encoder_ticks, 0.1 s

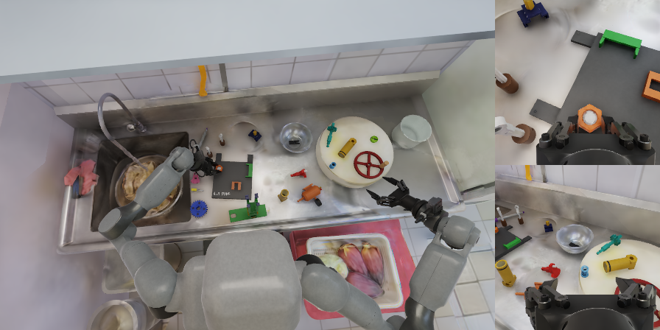R joints 54 -41 -66 95 37 -25 -79, 297 -568 291, 70 40 -60, 50 -87 1, 89. L joints 8 -49 37 -84 -17 40 52, 515 81 37, 12 -48 -87, -97 -25 1, 34. Camera 75 -44 1285, 34 -2 -94, -10 -100 -2
2664,1576,1298,3130,2468,1758,1151,89,2135,1487,2469,1096,1858,2507,2641,34

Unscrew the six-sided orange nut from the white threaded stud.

2664,1576,1298,3130,2468,1758,1151,89,1996,1535,2696,1042,1542,2527,2366,0
